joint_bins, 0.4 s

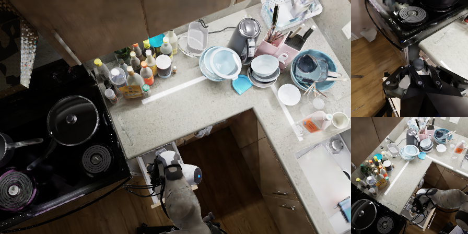R joints -10 34 12 -128 82 144 29, 508 127 60, 17 67 -72, 97 -26 -2, 40. Camera 444 6 1464, 23 -2 -97, -7 -100 1

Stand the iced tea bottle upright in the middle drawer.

128 156 127 146 130 130 113 0
